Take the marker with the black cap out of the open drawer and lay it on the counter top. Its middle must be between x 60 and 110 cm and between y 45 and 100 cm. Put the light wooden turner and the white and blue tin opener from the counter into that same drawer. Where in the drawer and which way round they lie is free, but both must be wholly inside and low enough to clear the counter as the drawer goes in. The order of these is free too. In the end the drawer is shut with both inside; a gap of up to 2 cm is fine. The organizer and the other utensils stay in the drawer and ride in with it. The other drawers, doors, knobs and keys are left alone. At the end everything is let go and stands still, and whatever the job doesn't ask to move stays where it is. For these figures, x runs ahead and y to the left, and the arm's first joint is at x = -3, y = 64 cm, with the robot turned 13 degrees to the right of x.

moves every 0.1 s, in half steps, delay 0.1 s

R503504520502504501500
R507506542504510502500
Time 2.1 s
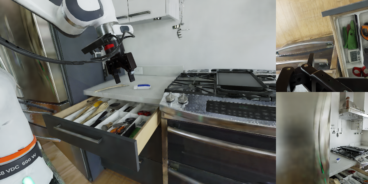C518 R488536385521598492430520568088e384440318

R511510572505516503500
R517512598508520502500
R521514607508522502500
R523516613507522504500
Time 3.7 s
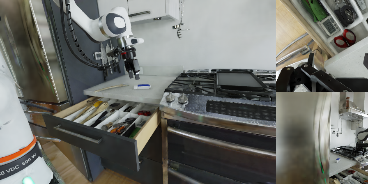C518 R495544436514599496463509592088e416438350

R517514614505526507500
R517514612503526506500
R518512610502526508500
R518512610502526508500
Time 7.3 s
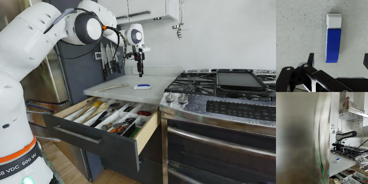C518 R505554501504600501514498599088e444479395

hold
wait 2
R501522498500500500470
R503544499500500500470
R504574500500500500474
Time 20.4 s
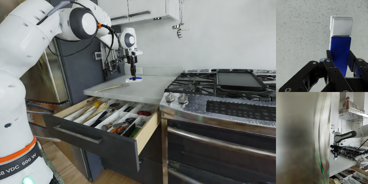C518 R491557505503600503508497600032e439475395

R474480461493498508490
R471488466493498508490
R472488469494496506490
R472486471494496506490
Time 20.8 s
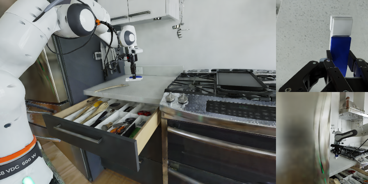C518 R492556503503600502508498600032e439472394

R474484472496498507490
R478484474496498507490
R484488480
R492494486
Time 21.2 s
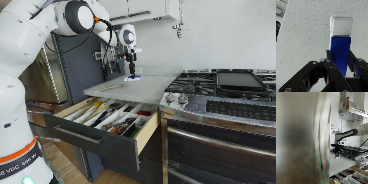C518 R489554500501600501507499600032e438470392

R497502494
R500506500
R503508504
R503504506
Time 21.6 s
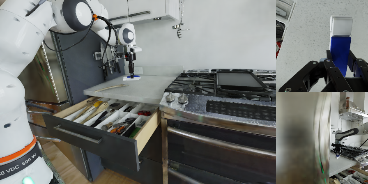C518 R488553498499600499506501600032e437468391

R504502509
R504502509
R504502509
R504502509
R504502509
R504502509
R504502509
R504502509
R504502509
R503500506
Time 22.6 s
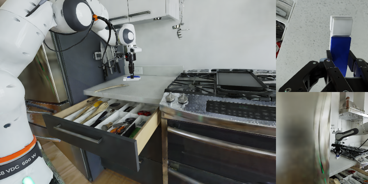C518 R488554498499600499506501600032e437468391

R503500504
hold
hold
hold
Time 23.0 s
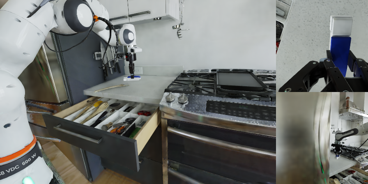C518 R488554499499600500507500600031e438469391

hold
R503502479499492497490
R505506457499484497490
R508510427499476497490
R508510397496470498490
R506506385496470498490
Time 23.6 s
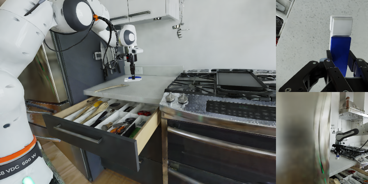C518 R490556497500600501499499600031e438467390

R502502376495468497490
R496502370496466495490
R492504373496466495490
R491504370496464495490
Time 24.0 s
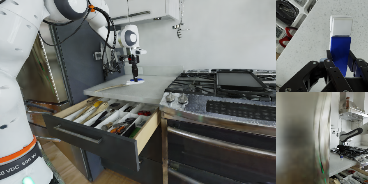C518 R494557484500600500483500599031e438460382

R492506368496464495490
R493506371497464496490
R494506369497464496490
R493506371497464496490
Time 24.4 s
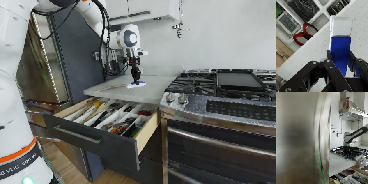C518 R496559470501600499466501594031e435452374

R493506375497466496490
R490506376497466496490
R490506376497466496490
R490506381497466496490
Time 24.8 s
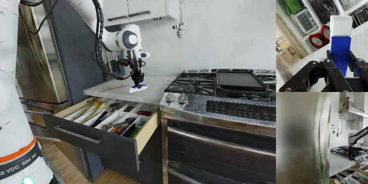C518 R498561455502600498450502586031e433447367

R492514382497466496490
R493522384497464496490
R492528389499466497490
R491544399497466496490
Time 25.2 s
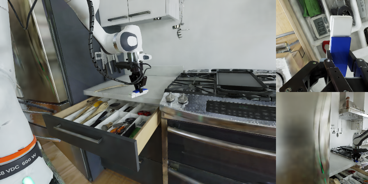C518 R499564441503600498435504576031e430444361

R491558408497466496490
R490566422497466496490
R491576438497464496490
R494586453496464495490
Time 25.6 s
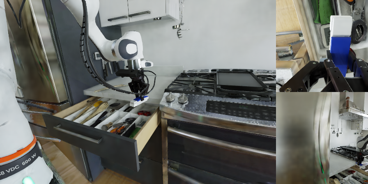C518 R500573431503600498424504565031e430443359

R496590466496464495490
R497598476496470495490
R497600480495478497490
R500592484495482497490
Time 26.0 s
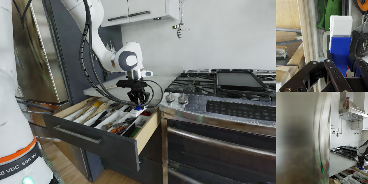C518 R499585428504600498415505552031e434446361

R500572484497488496490
R502558488497492496490
R503546490497494496490
R503538490497494496490
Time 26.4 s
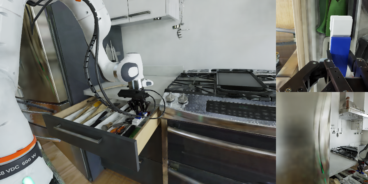C518 R498597427504600498413505548031e440450365

R502534492497496496490
R504528493497496496490
R503524495497496496490
R505522496496498495490
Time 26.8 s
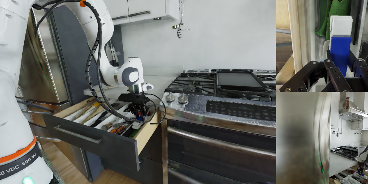C518 R498602426504600498412504547031e443453367

R503520495496498495490
R503516495497498494490
R503516495
R503514495
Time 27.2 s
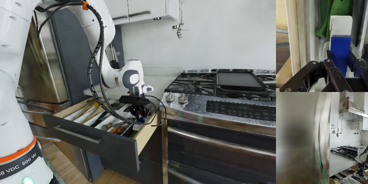C518 R498605426504600498411505546031e444454369

R501510494
R501506494
R503504495497502496514
R503502495497502496512
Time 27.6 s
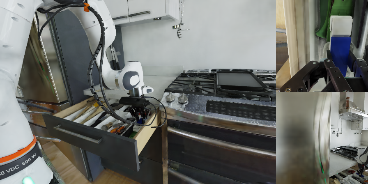C518 R498606426504600498411505546031e445455369

R504502493497502496512
R501502494497500496505
R498502495
R497502496
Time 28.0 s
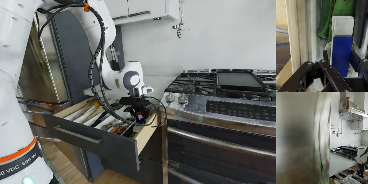C518 R499606426506600497412507546043e445455370

R496500498
R497500496
R497500496
R497500496
R497500496
R496500498
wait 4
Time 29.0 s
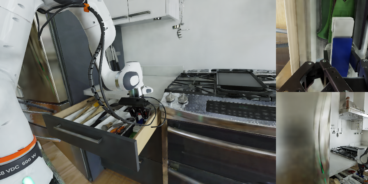C518 R499607426506600497412507546042e444455370

R500476500
R500454500
R489418503499500497500
R475390504496502495500
R442398507492502493485
R415418510490504492485
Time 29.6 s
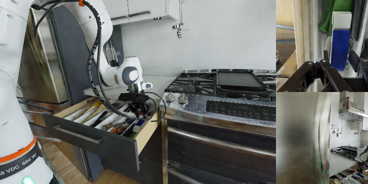C518 R499598428509600498412509546041e440451368

R395444513489504492488
R418468503491504495500
R421482503491504495500
R426488503490504492500
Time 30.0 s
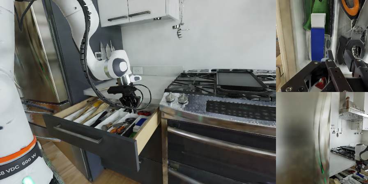C518 R487591432513599496413514547027e431446365

R417490507489504492500
R434490505490504492500
R430488507490504492500
R429488509490506492500
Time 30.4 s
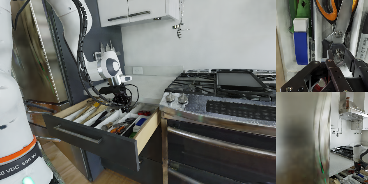C518 R476591435517598494414518547027e427445366

R423488512490506490500
R436488508490504492500
R453502511492504493500
R472514510494504494500
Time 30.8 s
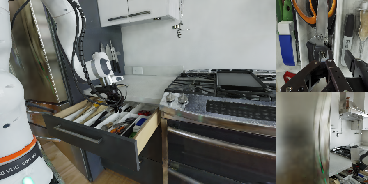C518 R465592439520598491415522548027e423445368

R485524510493504496500
R490530510493502496500
R491530516492502498500
R497524519495502497500
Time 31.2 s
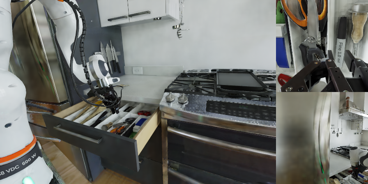C518 R461595439522597490416524548027e423446370

R505520521
R509518521
R513520518
R515520519
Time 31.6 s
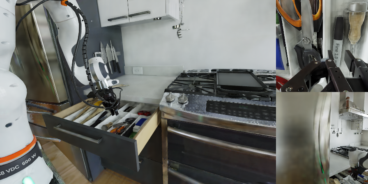C518 R460598441522597489416525548027e424447373

R513520518
R511514517
R509510516
R510506515
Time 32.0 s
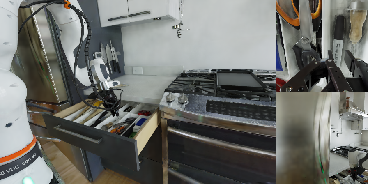C518 R460600441522597489416525548027e425449374

R508504514
R509502512
R509502512
R508502511
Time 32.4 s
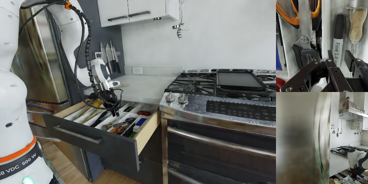C518 R461600442522597489416525548027e425449375

R506502506
hold
hold
R500498496
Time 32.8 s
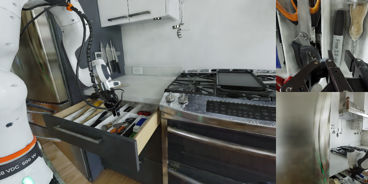C518 R461601444523597489416525549027e426450376

R500496496
R500496496
R499496497
R499496497
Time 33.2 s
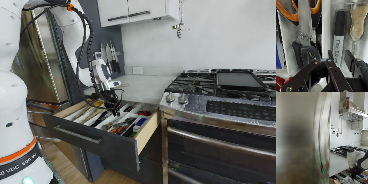C518 R462601443523597488416526548027e426450376

hold
hold
hold
hold
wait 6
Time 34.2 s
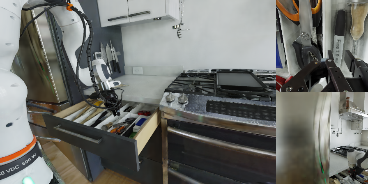C518 R462600443523597488416526548027e426450376

R496502498
R496502498
R495512497
R495524497
R495534497
R496542500
R499548502
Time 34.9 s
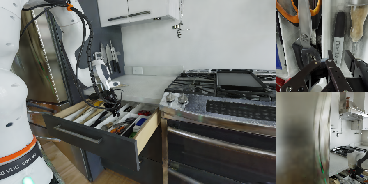C518 R461601443524596487417527548027e426450377

R502552505
R509550509
R514548512
R516544513
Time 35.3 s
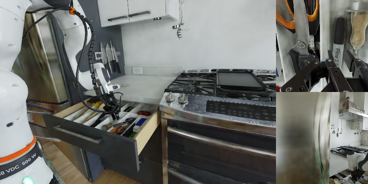C518 R460606440524596486417528548027e427452379

R516542516
R513540518
R512538516
R512536516
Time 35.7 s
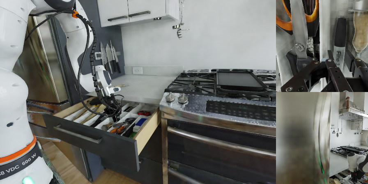C518 R461609440523596486417527548027e428454381

R512534516
R512530516
R512524516
R509520516
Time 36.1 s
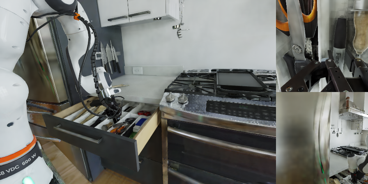C518 R461611440523596486417527548027e429455382

R507518517
R507516517504500502472
R507516515504500502472
R507518515504500502476
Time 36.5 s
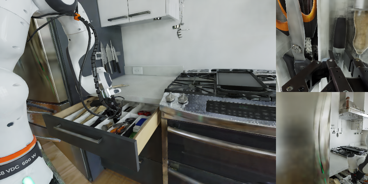C518 R461611441523596486417527548023e429456383

R506518515504500502478
R506518515504500502478
R506518515504500502478
R503518511
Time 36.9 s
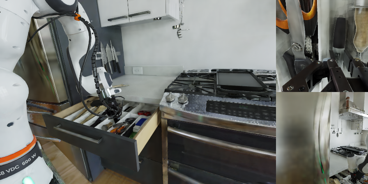C518 R462611441524596486417527548022e429456383

R501518507
R498518504
R496518503
R494502499504498505490
R492484498505498507490
R489462494506498510490
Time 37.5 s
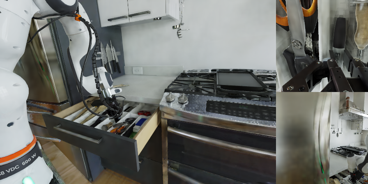C518 R463611442524596487417527549022e429456383

R487438491507498513490
R487412486507498515490
R485394481507498515490
R486372476507498517490
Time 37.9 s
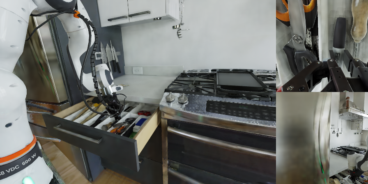C518 R462606445519598491416521550022e429453379

R483356473507498517490
R484346475506496519490
R484340480506496519490
R486352483506496519490
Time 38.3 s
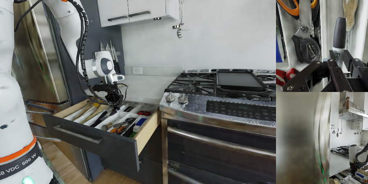C518 R462588446510599496415510551022e424445368

R488364489507496517490
R489398492504496514490
R489424494502496513490
R489456492500496509490
